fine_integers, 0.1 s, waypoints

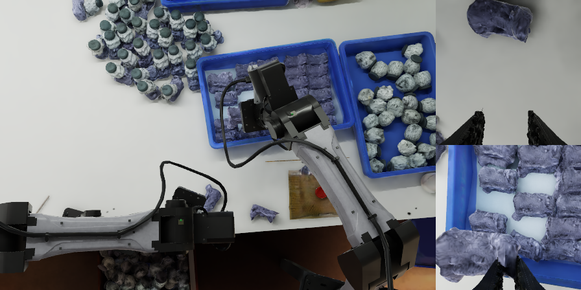R 357 17 151, 25 30 -92, 46 -88 -16, 11. L 119 112 110, 29 11 -95, -95 14 -28, 34. Camera 97 30 952, 20 5 -98, 26 -97 0
35718,1660,15130,-27904,-6404,-4655,1149,11893,11227,11010,-18825,21286,-1671,3443

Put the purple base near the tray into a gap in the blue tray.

41606,1,11286,-28651,-6574,-7079,0,11538,9728,9948,-19865,24230,-1775,3484
